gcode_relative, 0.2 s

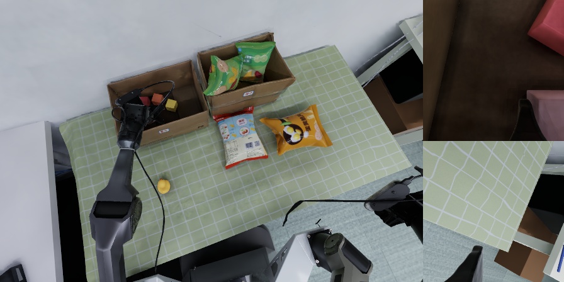R 139 -455 254, 49 -50 -71, 45 -56 70, 100. L 584 160 37, 37 4 -93, 26 -96 6, 39. Camera 236 3 763, 25 -7 -97, -26 -97 0

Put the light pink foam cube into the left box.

T1 G91 G1 X0.0 Y0.0 Z0.0 A0.0 B0.0 C0.0 S100.2
T2 G91 G1 X0.3 Y0.2 Z0.0 A0.0 B0.0 C0.0 S48.3
